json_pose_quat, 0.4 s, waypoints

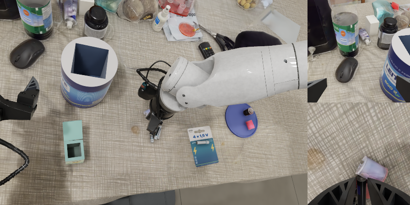R 328 -47 30, 0 -1 -100, 84 -55 0, 14. L 360 306 220, 78 -22 -59, -27 -96 0, 90. Camera 148 204 704, 30 -34 -89, -10 -94 32
{"right": {"position": [0.328, -0.047, 0.030], "rotation": [0.003, 0.880, 0.475, 0.000], "gripper": 0.014}, "left": {"position": [0.360, 0.306, 0.220], "rotation": [0.064, 0.883, -0.122, 0.449], "gripper": 0.090}}

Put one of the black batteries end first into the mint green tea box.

{"right": {"position": [0.328, -0.047, 0.023], "rotation": [0.004, 0.879, 0.477, -0.001], "gripper": 0.011}}
